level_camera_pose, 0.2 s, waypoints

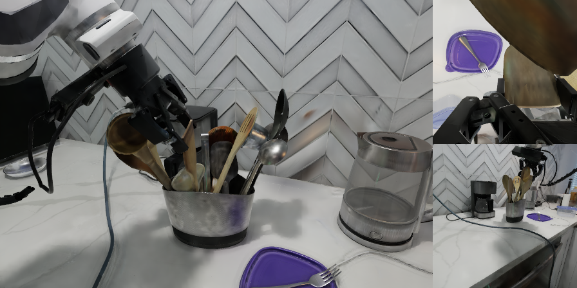R -57 149 406, 52 84 14, 17 -27 95, 60. Camera 436, -1 38 93, 100 2 0
R486537352552584514517473595060

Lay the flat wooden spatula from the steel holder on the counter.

R485531350551585514518473595020
